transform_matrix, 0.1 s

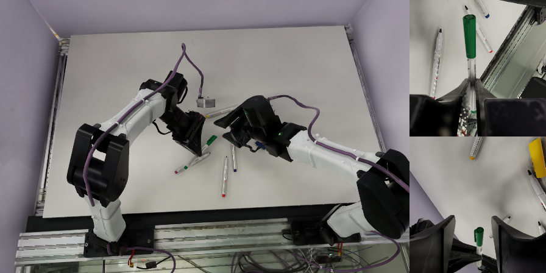R 318 -19 93, 55 43 -71, -52 -49 -70, 47. L 248 62 93, -32 -63 -71, -48 -54 69, 9. Camera -9 60 884, 36 -2 -93, -5 -100 1
right matrix: 0.650 -0.524 0.550 0.318 -0.759 -0.487 0.433 -0.019 0.041 -0.698 -0.715 0.093; gripper: 0.047
left matrix: 0.821 -0.477 -0.315 0.248 -0.556 -0.540 -0.632 0.062 0.131 0.694 -0.708 0.093; gripper: 0.009

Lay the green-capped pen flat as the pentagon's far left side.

right matrix: 0.711 -0.504 0.490 0.291 -0.703 -0.514 0.492 -0.009 0.004 -0.694 -0.720 0.103; gripper: 0.048
left matrix: 0.823 -0.484 -0.298 0.259 -0.542 -0.512 -0.666 0.048 0.170 0.710 -0.684 0.094; gripper: 0.000
